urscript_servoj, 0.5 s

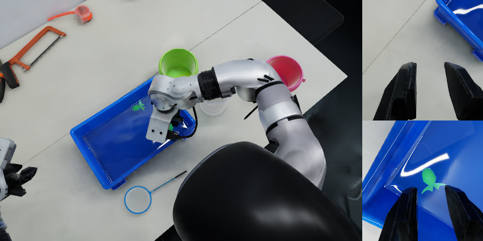R joints -81 -42 79 7 3 25 75, 275 -76 72, -12 5 -99, 85 53 -8, 30. L joints -87 69 -63 34 -28 38 -71, 368 247 189, 32 -32 -89, -78 -62 -5, 31. Camera 96 39 726, 24 -21 -95, -66 -75 0
servoj([-1.4206, -0.7310, 1.3728, 0.1199, 0.0551, 0.4279, 1.3014]) # right
rq_move(157) # right
servoj([-1.5228, 1.1968, -1.0912, 0.5948, -0.4882, 0.6680, -1.2445]) # left
rq_move(157) # left

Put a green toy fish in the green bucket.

servoj([-1.3947, -0.6184, 1.4491, 0.2755, -0.0212, 0.3242, 1.2728]) # right
rq_move(155) # right
